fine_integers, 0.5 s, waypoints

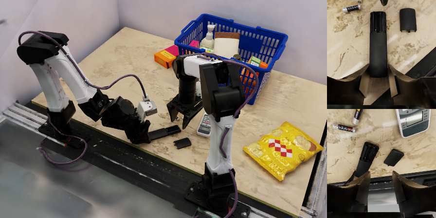R 204 -70 77, 6 1 -100, -24 -97 -3, 50. L 133 28 19, 63 -52 -57, -64 -77 -1, 38. Camera -598 -443 950, 65 35 -68, 48 -88 0
20426,-7015,7663,-30954,3750,-975,4992,13349,2760,1901,23890,-8687,12486,3815

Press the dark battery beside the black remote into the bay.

26134,-3701,7109,-29081,-9981,-2700,5004,13356,2739,1911,23993,-8717,12381,0
